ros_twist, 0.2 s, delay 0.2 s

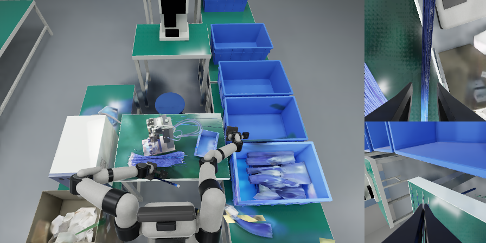R 599 -393 67, 79 -6 -60, -60 9 -80, 1. L 300 135 32, 0 0 -100, -95 31 0, 28. Camera -90 -46 1288, 53 -2 -85, -3 -100 0

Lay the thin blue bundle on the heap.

right_twist: {linear: {x: 0.000, y: 0.000, z: 0.000}, angular: {x: 0.00, y: 0.00, z: 0.00}}
right_gripper: {position: 0.000}
left_twist: {linear: {x: -0.002, y: 0.000, z: -0.018}, angular: {x: 0.00, y: 0.00, z: 0.00}}
left_gripper: {position: 0.039}
